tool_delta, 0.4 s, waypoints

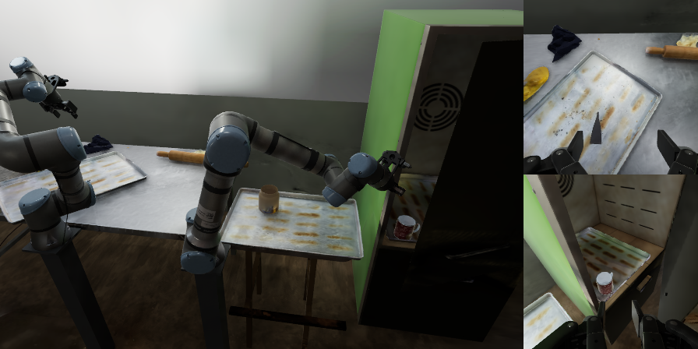R 493 642 965, 63 60 48, 56 7 -83, 36. L -919 531 1411, 7 88 48, 99 0 -14, 88. Camera 965, 0 52 86, 100 0 0

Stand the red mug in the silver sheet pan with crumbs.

R516494654514484486499
